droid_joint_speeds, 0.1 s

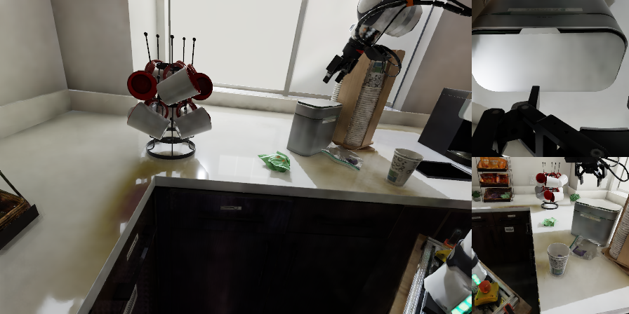R joints -21 -3 -9 -110 10 129 -30, 568 -299 313, 39 -5 -92, 10 99 -2, 88. Camera 176 652 389, 60 -68 -43, -71 -70 11

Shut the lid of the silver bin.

[0.00, 0.00, 0.00, 0.01, 0.00, -0.02, 0.00, 0.00]
